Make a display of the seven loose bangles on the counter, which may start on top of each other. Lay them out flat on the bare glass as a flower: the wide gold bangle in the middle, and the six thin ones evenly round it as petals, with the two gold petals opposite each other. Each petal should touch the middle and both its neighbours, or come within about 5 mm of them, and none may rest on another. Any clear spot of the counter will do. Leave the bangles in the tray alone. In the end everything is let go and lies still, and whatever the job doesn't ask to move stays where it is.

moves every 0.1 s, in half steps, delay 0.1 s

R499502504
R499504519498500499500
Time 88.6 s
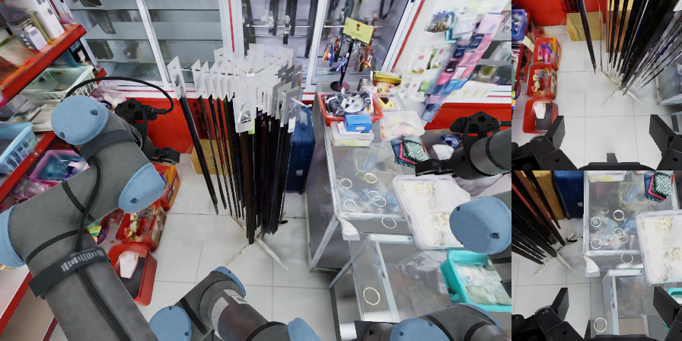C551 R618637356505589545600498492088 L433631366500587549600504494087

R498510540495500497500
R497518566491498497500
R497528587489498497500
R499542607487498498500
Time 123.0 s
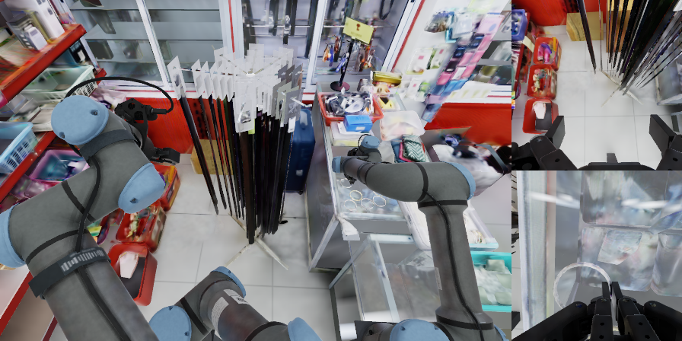C551 R630784456500600500600500503005 L433631366500587549600504494087

R520462496
R510480499
R500496500
hold
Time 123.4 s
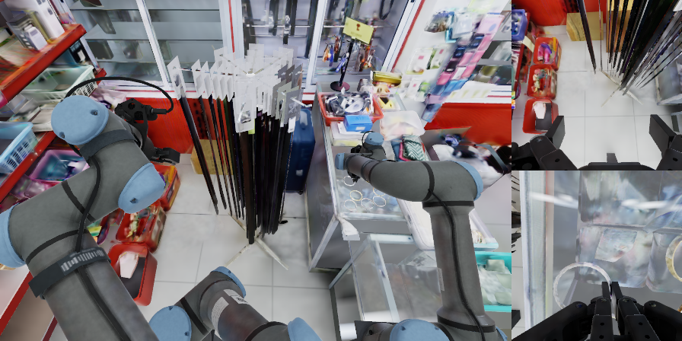C551 R632780455500600500600500503005 L433631366500587549600504494087

R501496502
R501496502
R501496502
hold
hold
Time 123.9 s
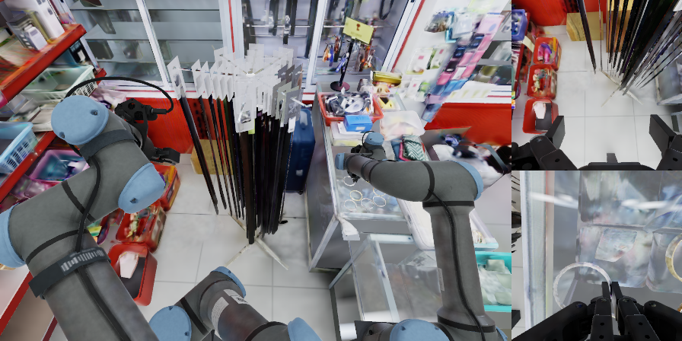C551 R632779456500600500600500503005 L433631366500587549600504494087

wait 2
R525506492
R569516479
R586520474
R557518481
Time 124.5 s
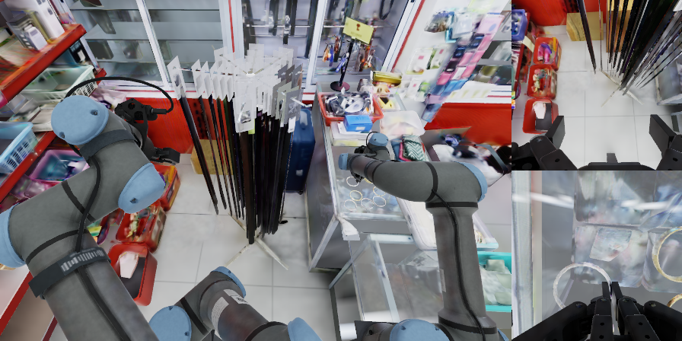C551 R639780454500600501600500503005 L433631366500587549600504494087

R516512491
R501508496
R499506496
R499506498
R499506498
R499504498
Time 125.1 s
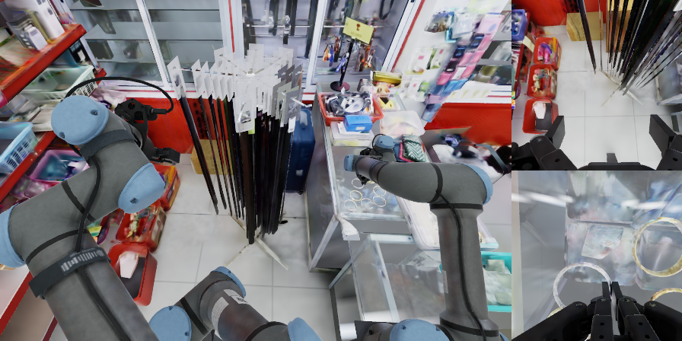C551 R644782452500600500600500503005 L433631366500587549600504494087

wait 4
R500506500
R500512500
R500520500
R499522502
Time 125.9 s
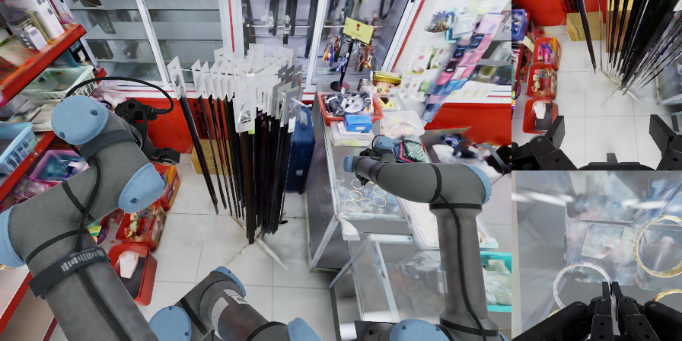C551 R644784452500600500600500503005 L433631366500587549600504494087

R499516502
R501508502
hold
R501502502
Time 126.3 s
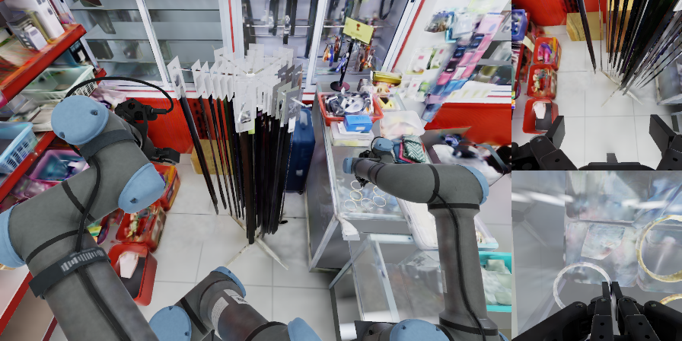C551 R644786452500600500600500503005 L433631366500587549600504494087

hold
R500500500500500500514
R500500500500500500510
R500492500500500500510
R500482500
